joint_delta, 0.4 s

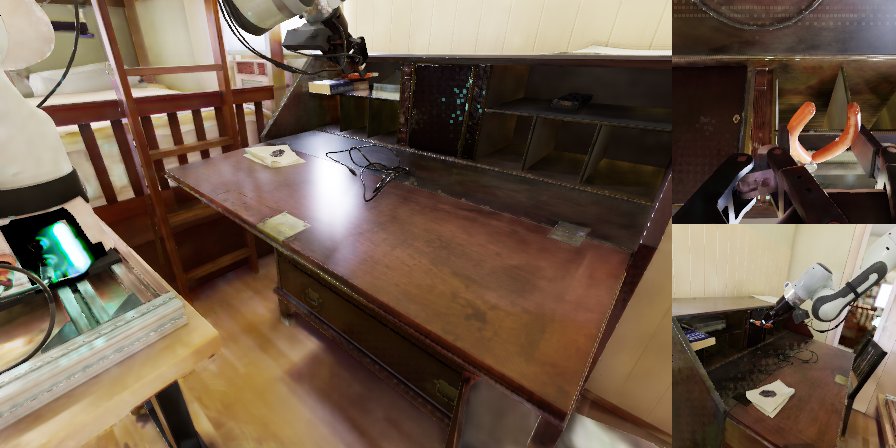R joints -41 13 33 -126 -36 176 28, 690 -59 209, 62 -5 -78, 6 100 -1, 50. Camera -38 -641 274, 65 59 -48, 66 -75 -2

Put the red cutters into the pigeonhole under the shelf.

R708584271559319573690460
